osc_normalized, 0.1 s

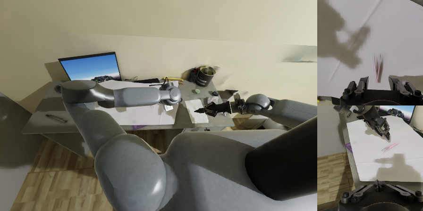R 369 -112 134, 22 79 -57, 96 -27 0, 0. L 492 149 84, 51 21 -83, -39 92 0, 45. Camera -13 203 726, 58 -12 -80, -7 -99 10

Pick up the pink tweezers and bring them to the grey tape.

[0.000, 0.000, 0.000, 0.000, 0.000, 0.000, 1.00, -0.001, -0.002, -0.003, 0.000, 0.000, 0.000, 0.02]
